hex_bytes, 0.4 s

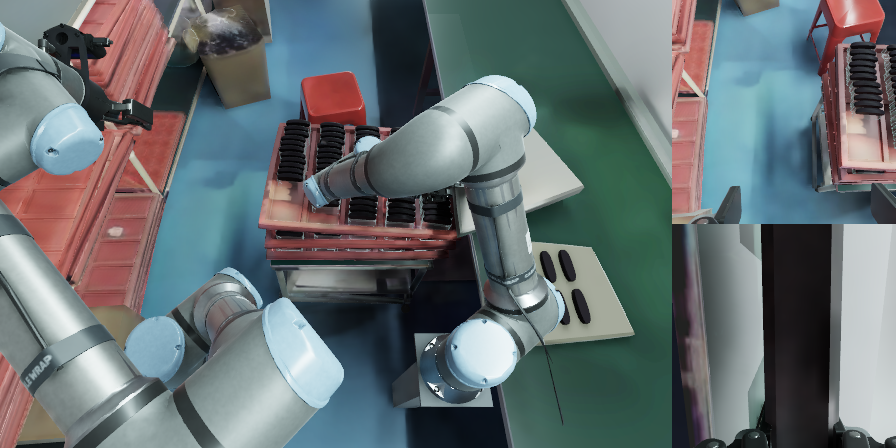R 342 867 586, 100 4 -7, 4 -100 0, 37. L -400 533 506, 2 89 45, 100 -1 -2, 88. Camera 936, -1 88 48, 100 1 0

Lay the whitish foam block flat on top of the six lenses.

4037F99C18035FB813FEE800800800800800800000
